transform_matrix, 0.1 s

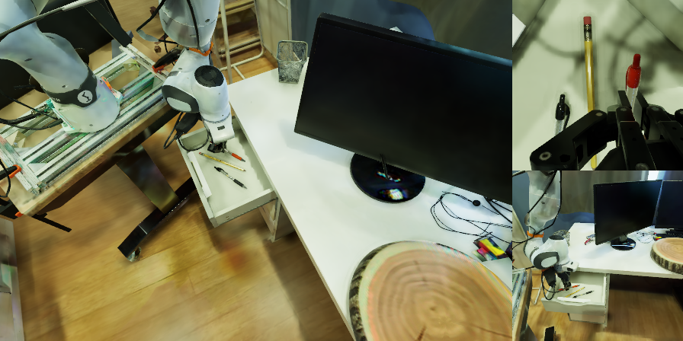R 228 -258 -109, -1 1 -100, 96 29 0, 10. Camera -67 -695 733, 33 31 -89, 67 -74 -1
matrix: -0.290 0.957 -0.007 0.228 0.957 0.290 0.008 -0.258 0.010 -0.005 -1.000 -0.109; gripper: 0.010

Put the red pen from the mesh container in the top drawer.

matrix: -0.303 0.953 -0.005 0.227 0.953 0.303 0.004 -0.263 0.005 -0.003 -1.000 -0.118; gripper: 0.000
